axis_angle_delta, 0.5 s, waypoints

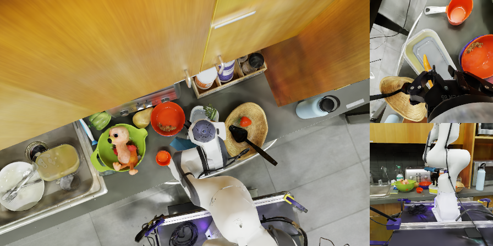R 407 38 63, -1 1 -100, 81 59 0, 46. Camera 406 91 1446, 4 -1 -100, -22 -98 0

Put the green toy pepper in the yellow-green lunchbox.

position: 0.0 0.1 3.1; rotation: -0.53 -0.73 0.43 0.7; gripper: 4.6
